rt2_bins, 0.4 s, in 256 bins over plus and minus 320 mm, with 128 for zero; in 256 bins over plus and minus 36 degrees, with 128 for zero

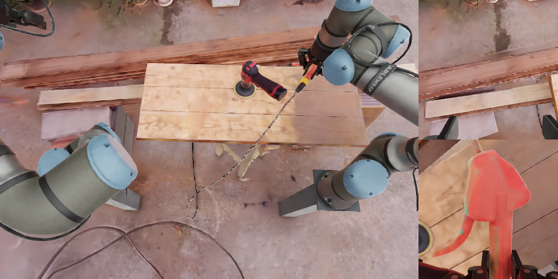R 363 -341 950, 0 -1 -100, -49 -87 1, 24. L 378 555 1120, 49 -1 -87, -2 -100 0, 88. Camera -200 -3 1714, 36 1 -93, 4 -100 0

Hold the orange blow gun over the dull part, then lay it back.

0 112 86 113 128 128 140 254 128 128 128 128 128 128 0
